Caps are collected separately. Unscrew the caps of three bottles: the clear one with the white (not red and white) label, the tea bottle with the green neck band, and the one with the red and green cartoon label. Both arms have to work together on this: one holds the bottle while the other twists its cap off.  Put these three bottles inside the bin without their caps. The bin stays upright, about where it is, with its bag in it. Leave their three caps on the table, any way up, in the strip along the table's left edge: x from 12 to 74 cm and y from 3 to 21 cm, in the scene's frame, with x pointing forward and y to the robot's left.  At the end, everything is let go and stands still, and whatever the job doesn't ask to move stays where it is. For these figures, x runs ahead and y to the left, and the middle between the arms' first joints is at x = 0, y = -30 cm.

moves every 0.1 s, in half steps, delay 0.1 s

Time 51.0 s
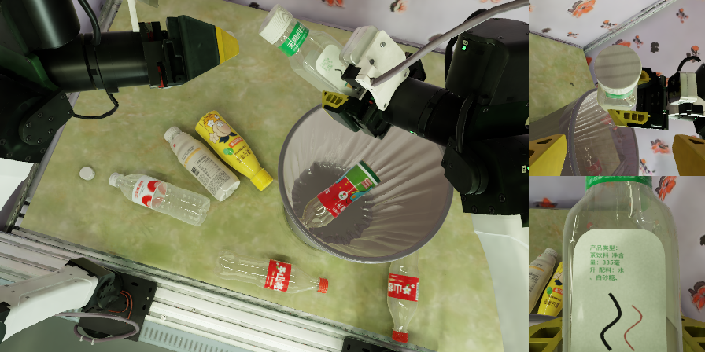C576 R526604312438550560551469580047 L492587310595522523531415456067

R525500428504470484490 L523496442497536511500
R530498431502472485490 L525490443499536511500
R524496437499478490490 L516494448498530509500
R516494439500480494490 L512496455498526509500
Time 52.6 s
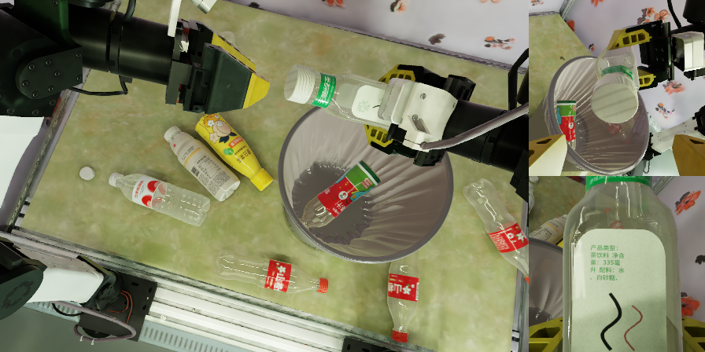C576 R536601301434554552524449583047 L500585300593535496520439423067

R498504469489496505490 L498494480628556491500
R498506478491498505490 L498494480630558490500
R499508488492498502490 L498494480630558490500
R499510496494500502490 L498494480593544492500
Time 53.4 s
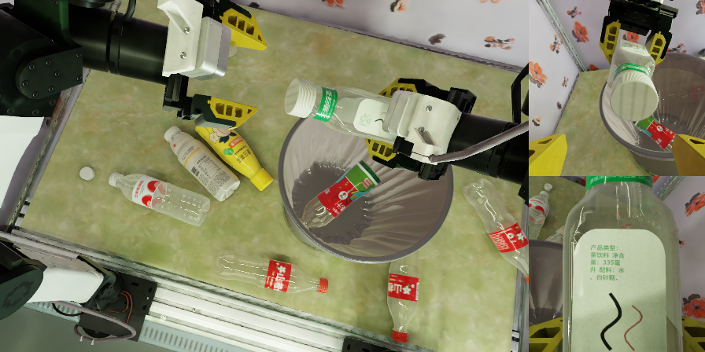C576 R535601296432555548523454586047 L500585299593536495485526405067

R501502504 L500494479501510498500
R501502504 L499494482499508498500
R501500504 L498496484498506499500
R501498504 L497494488
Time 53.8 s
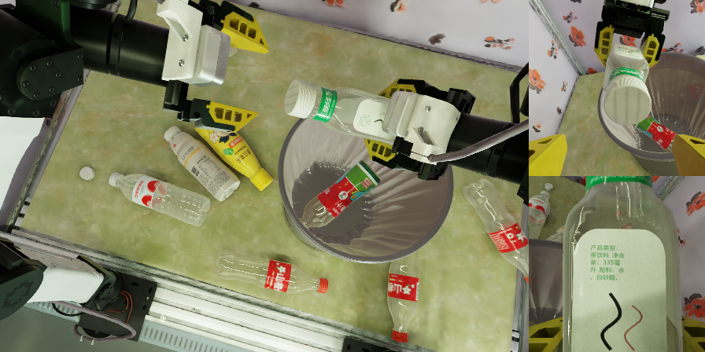C576 R535601296432555548523454586047 L501585298593535493482528406067

R501498504 L498494492
R501498504 L499494496
R501498504 L499496498
R499498504
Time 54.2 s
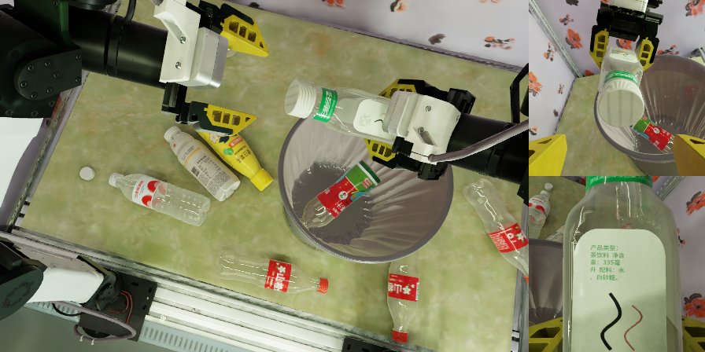C576 R536601296432555548523454586047 L500584297593534491481528406067

hold
R501498504
hold
L518508499511506495510
L532514497518510489510
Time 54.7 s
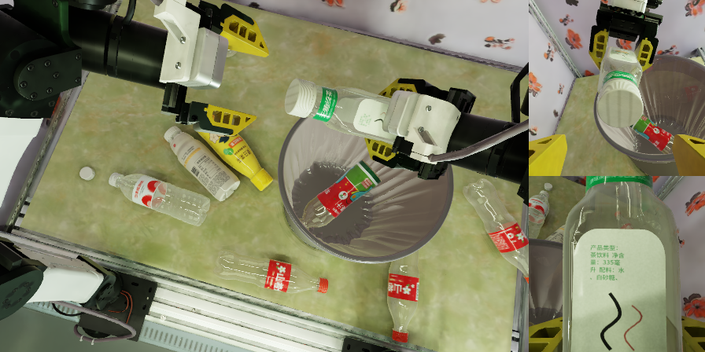C576 R536601296432555548523454586047 L501584297593534491480528406069

L535516498521512488506
L534510503523510485500
L530496504523508485500
L527496501521506486500
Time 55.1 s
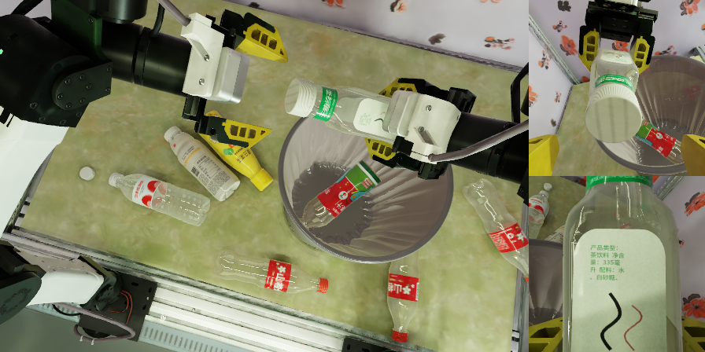C576 R536601296432555549523454585047 L506588296594532487476533408077

L523496500520506488500
L517500501516502491500
L515498502512500492500
L516500504511500495500
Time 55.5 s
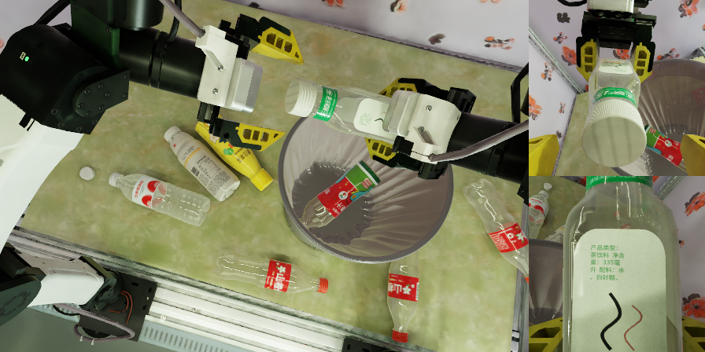C576 R536601296432555549524454585047 L510588295595529486474539411077

L516502504509498495500
L514502506508496498500
L511506509506496498500
L506508513504494499500
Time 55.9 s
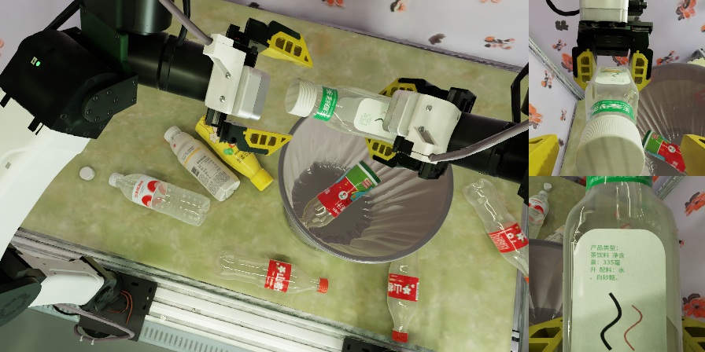C576 R536601296432555549524454585047 L512588294595528484473541413077

L502508516504492499500
L502510516502492501500
L502510514502492501500
L502508514502492501500
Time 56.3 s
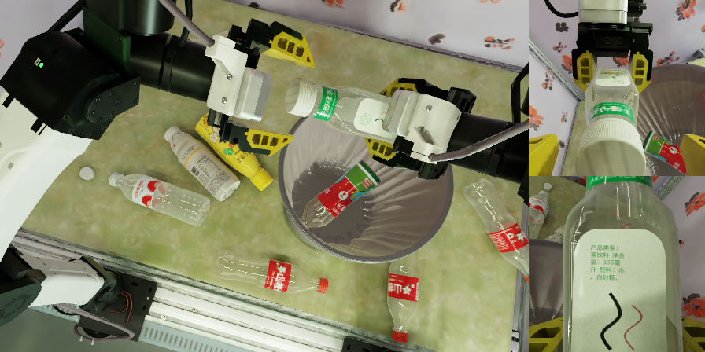C576 R536601296432555549524454585047 L512588294595527484473542413077

L501508512501494502500
L500502508
L499498504
hold
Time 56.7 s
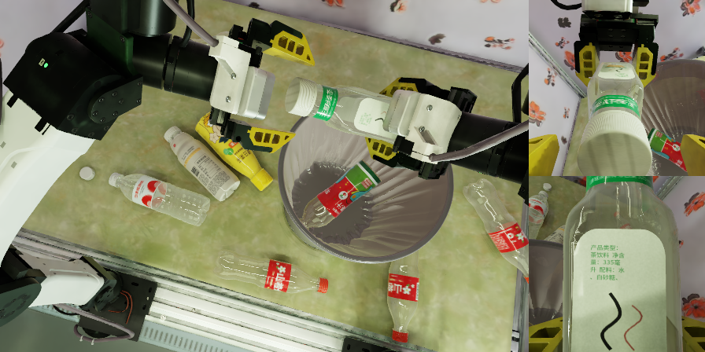C576 R536601296432555549524454585047 L512589295595528486475542413077

hold
hold
hold
L498498501501500498460
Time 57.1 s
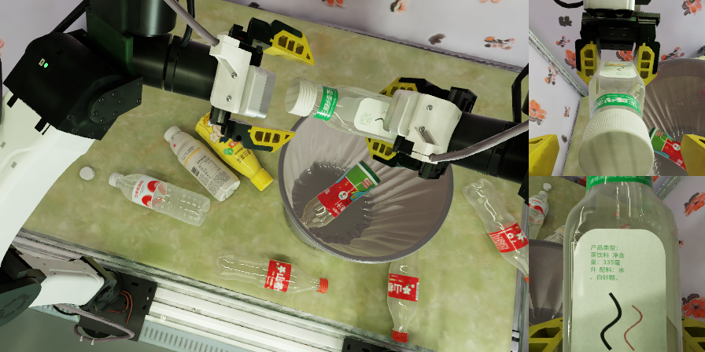C576 R536601296432555549524454585047 L512589295595528487475542413077

L498498501501500498460
L499498498500500500463
L499500496500500500482
L499500496500500500483
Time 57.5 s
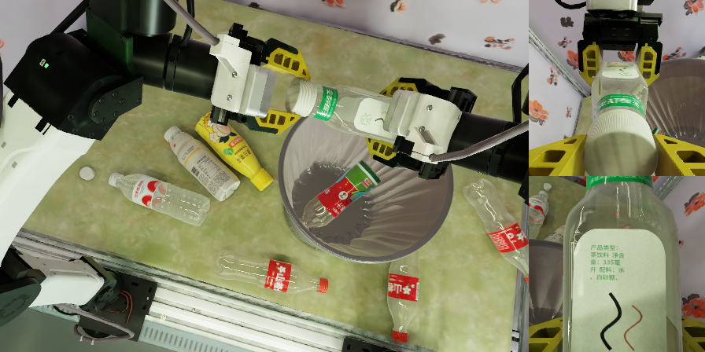C576 R536601296432555549524454585047 L513589296595528487476543413039

L497500497500500500483
L497500497498500501483
L497500497454488507490
L497500497408476512490
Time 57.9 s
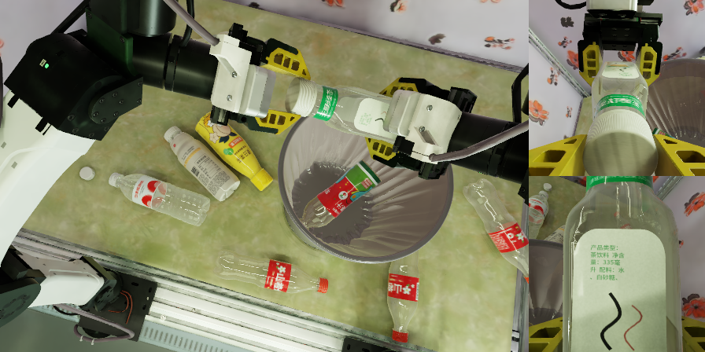C576 R536601296432555549524454585047 L513589296595528487476542412039

L497500497369464516490
L496500495350460520490
L496500493340458520490
L498500492333458520490
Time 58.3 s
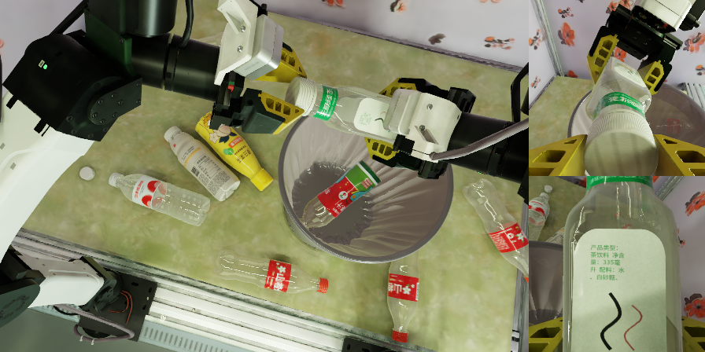C576 R535601296432555548524455586047 L513589296595528489492489401039

L497500490331458519490
L495498491329458519490
L495498489329458519490
R496498499 L496498487330460517490
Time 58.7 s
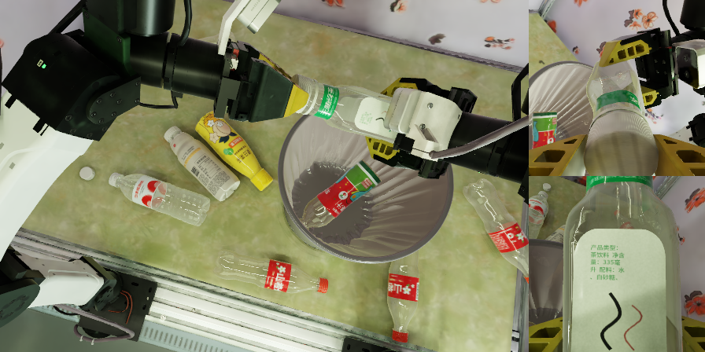C576 R536601296433555549525455586047 L512589297596528491517423439039

R496498499 L498496486332460516490
R495498497 L498496486332460516490
R495498497 L499496488332460516490
R495498497 L497498488332460516490
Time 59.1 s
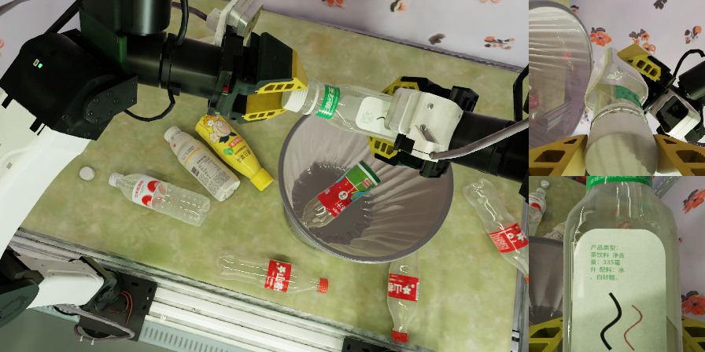C576 R536601297433555549524453585047 L512589298595529492530406518039

R497500497 L496496487379474511490
R497500497 L494496487425488507490
R497500497 L484494488461498501490
R497500497 L478490488479504500490
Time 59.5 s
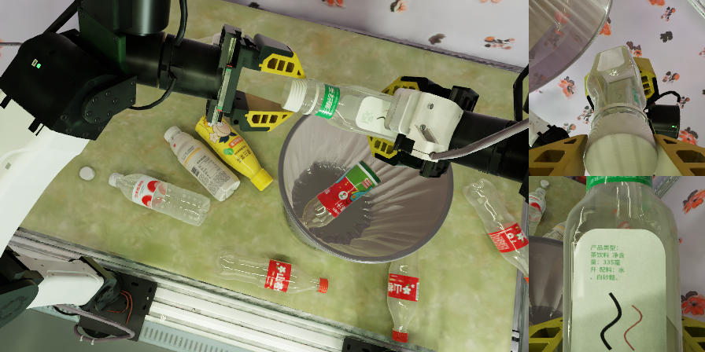C576 R536601297433555550524453585047 L511589298595529492527432569039

R497500497 L475490486487506499490
R497500497 L478490488491508498490
R497500497 L478488490495508497490
R497502497 L477486494498506499490
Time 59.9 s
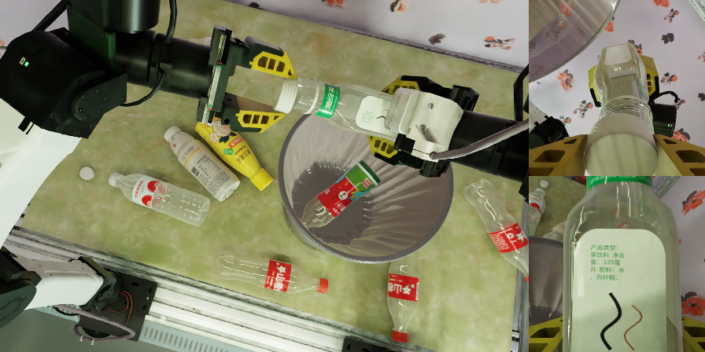C576 R536601297433555550524453585047 L508589298595529490527437573039

R497502497 L476486494
R497502497 L477482494501506498490
R497502497 L481480493505506496490
R497502497 L487478491507506496490
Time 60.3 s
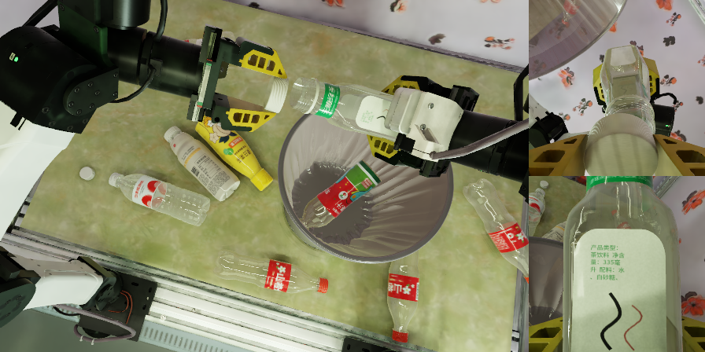C576 R536601297433555550524453585046 L506589298595530489527441576039

R497502497 L492480492509506495490
R499502496 L493480491509506495490
L494480493509506493490
L494480493509506493490
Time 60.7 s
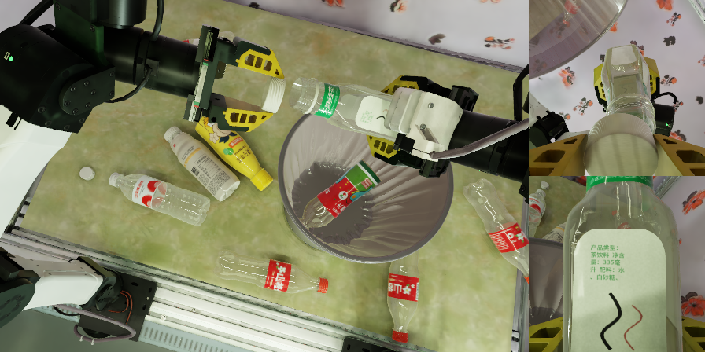C576 R536601297433555549524453585046 L505589298595530489527441576039

L495482495507504496490
L497488497505504496490
L498496499
L501504502
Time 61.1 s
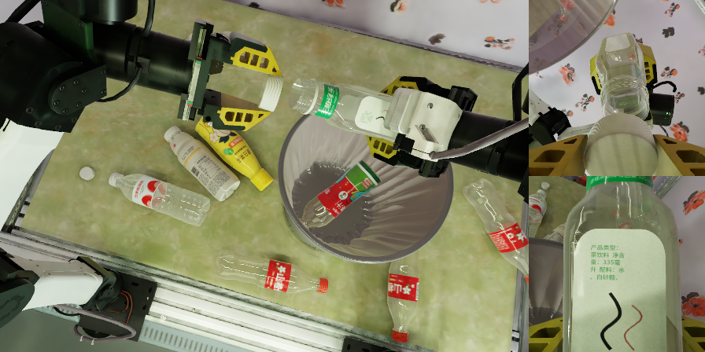C576 R536601297432555549524454585046 L504586297595527488527437573039

L501506504
L502506501
L503506503
L503506503
L503506503
L503506503
L503506503
L501506504
L501506504
L501506504
L501506504
L501506504
L503506503
L501506504
L501504502
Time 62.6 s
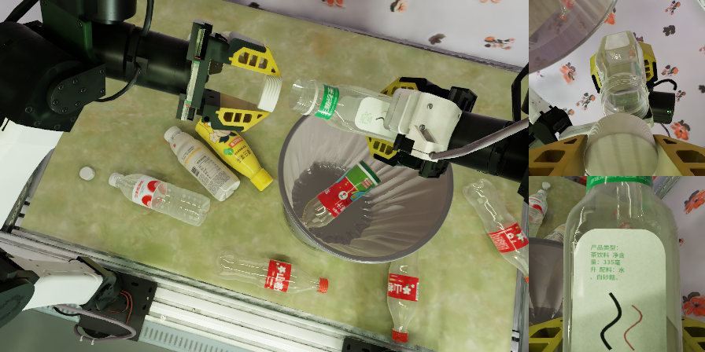C576 R536601297432555549524454585046 L504586297595527487528437572039

L473500508499498502490
L443496512
L444494509
R501502496494504502490 L446508501504500507490
R502504493488508503490 L449532496504500515490
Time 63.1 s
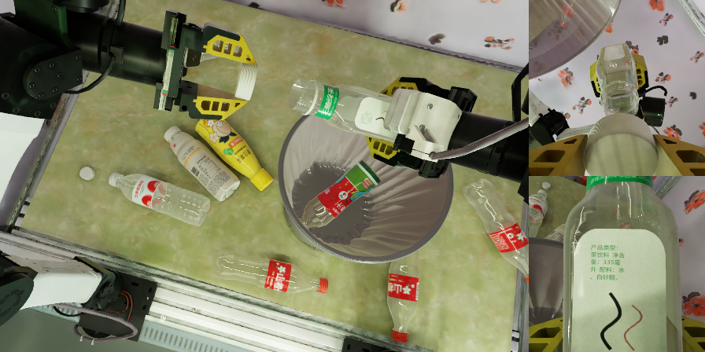C576 R536601297432555549524454585046 L497587300595529491526439575039

R502508491485512504490 L440550500504496522490
R502508493487512504490 L451540502505498517490
R504512491483516505490 L453548503506496521490
R504516491477520507490 L450560506507496525490
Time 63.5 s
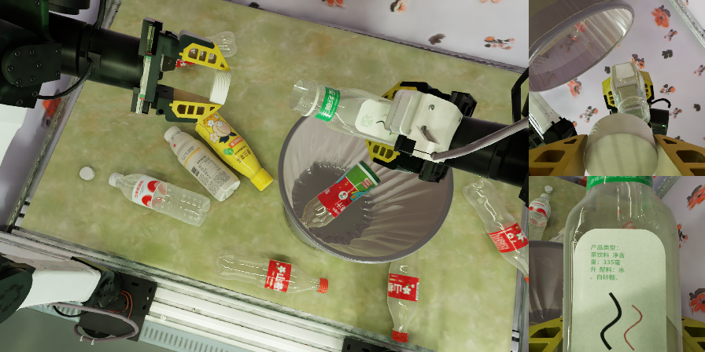C576 R536602295432556548528459587046 L489592302593536493529440575039

R506518490473524506490 L442574514507492531490
R507516494478520504490 L453566511506494527490
R507520494476522503490 L453572509504494528490
R508522492474524503490 L449576510502494531490
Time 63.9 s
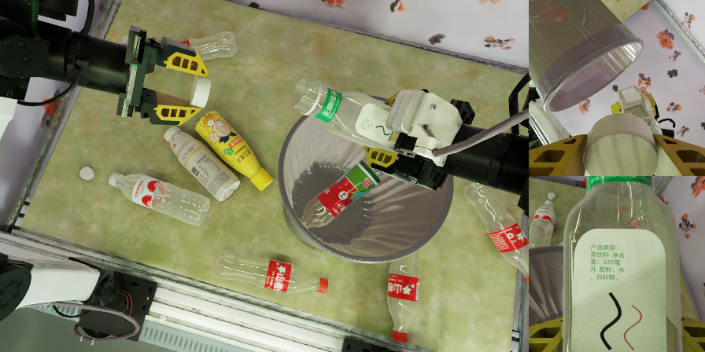C576 R536603293433558547535469588046 L482600304589546498532441574039

R507524490472526504490 L437584514503492534490
R509520493478524502490 L448564508504496528490
R509520493478524502490 L448566506504498530490
R509520493476526503490 L444568508502498531490
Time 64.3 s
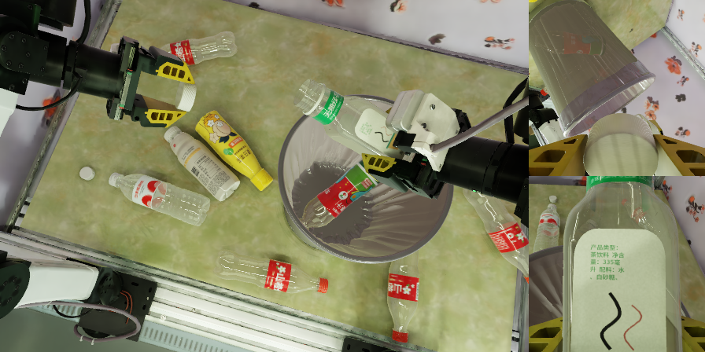C576 R536605290435560546544481588046 L474609308583556502536444575039

R510522491471526502490 L435580512502496535490
R509520493477522500490 L448566506500496529490
R509520493477524500490 L448568506500498531490
R508522492475526501490 L442572508501498533490
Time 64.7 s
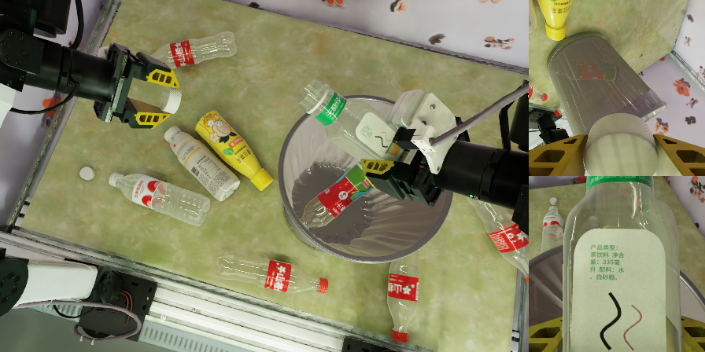C576 R537607289437563544552492585046 L467618310575565506540447575039

R509522487473528501490 L431578513500496535490
R510520491478522502490 L443564510500498531490
R510520491477524500490 L444564509500498531490
R508522492475524501490 L441570512499500534490
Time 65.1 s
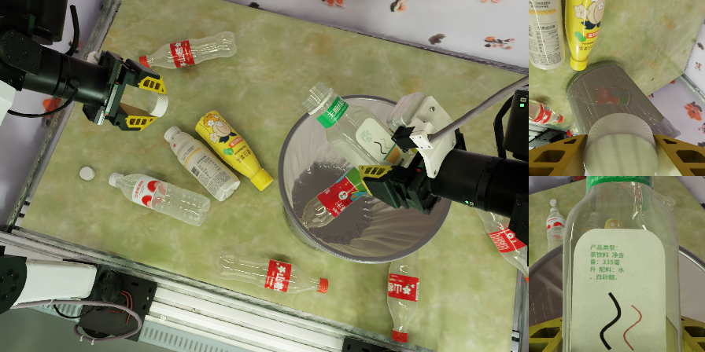C576 R537609286438566543558501581046 L459626313567573509543451576039

R509524489473528501490 L430580518498498536490
R508522492477524500490 L442566516500498531490
R510522491477524500490 L440568517500498531490
R508520492477524500490 L437568520503500532490
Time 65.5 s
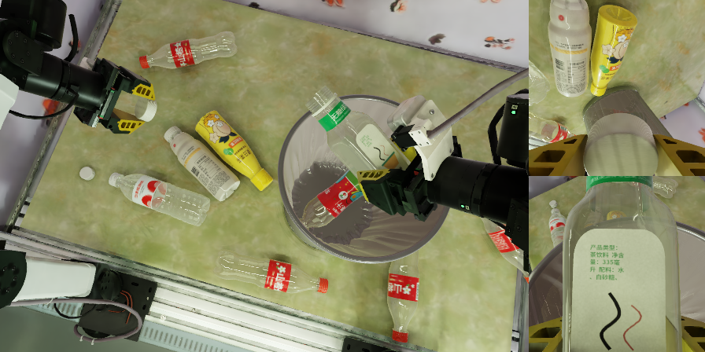C576 R537612284440569541566513574046 L451636315556582509548459577039

R507524488473526501490 L427574523502498535490
R507520490479522498490 L439564519502500531490
R507520490477524498490 L439564519500500531490
R507522490477526498490 L435566520501500533490
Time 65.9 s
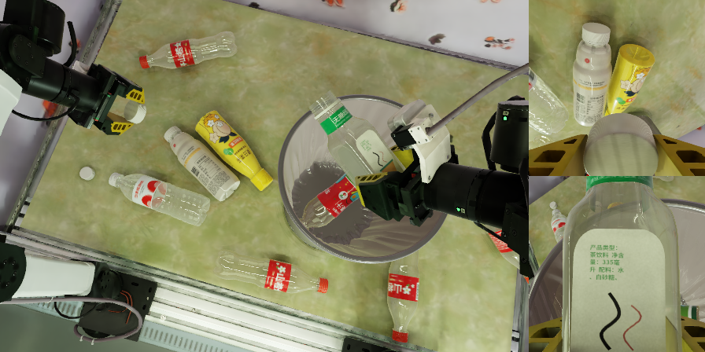C576 R537614282442572538571523566046 L443644318546588511551464578039

R507526488473528499490 L425576523500498537490
R508522492479524498490 L438564515500500531490
R508520492479524498490 L438564517500500531490
R508522492477524498490 L435566519501500533490
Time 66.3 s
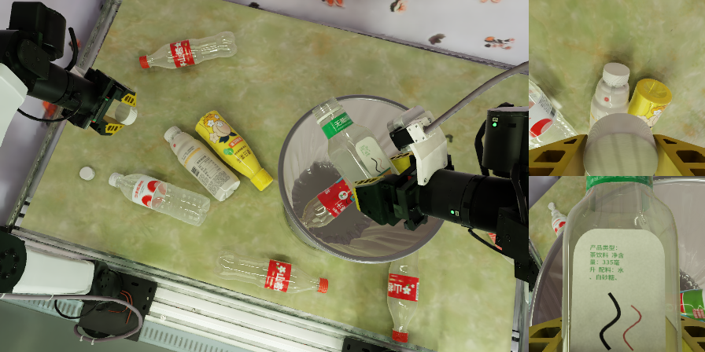C576 R536616279443574535576531557046 L435653320535593512554470579039

R507524488472526497490 L425576521500498537490
R508522492478522496490 L436564516499498532490
R506524492476524496490 L436562516500500531490
R506526492474524497490 L435566519501500533490
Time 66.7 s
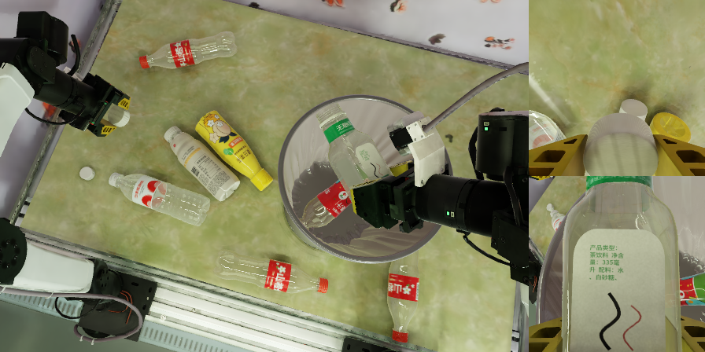C576 R536618277444577532580539546046 L427662323524596512555476580039

R506528490472526497490 L428578518500498535490
R507526494478522496490 L439566513498500530490
R505530495476524496490 L441566512500500529490
R505530496474526495490 L442570514502500529490
